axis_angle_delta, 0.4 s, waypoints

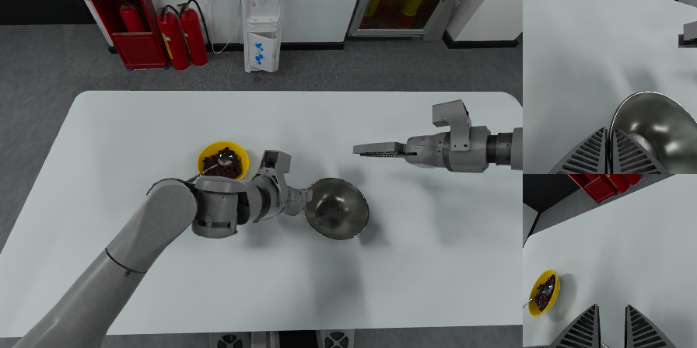R 646 -181 132, 43 63 -65, 19 -76 -62, 29. L 564 -42 57, 37 -58 -73, -38 -81 45, 5. Camera 303 98 642, 48 -3 -88, -3 -100 2

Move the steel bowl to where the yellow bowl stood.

right position: 0.5 2.5 -0.5; rotation: 0.01 -0.86 -0.51 0.2; gripper: 3.0
left position: -4.5 6.5 2.6; rotation: -0.65 0.63 -0.42 0.2; gripper: 0.0
